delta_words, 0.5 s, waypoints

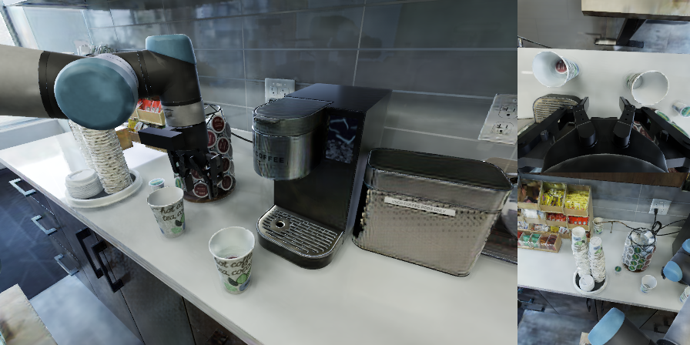R -140 299 479, 4 100 -1, -85 3 53, 62. Camera 457, -2 48 88, 100 3 0

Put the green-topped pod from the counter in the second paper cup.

R left 144 down 10 away 110 tipaway 1 cw 2 tipright 3 open 1
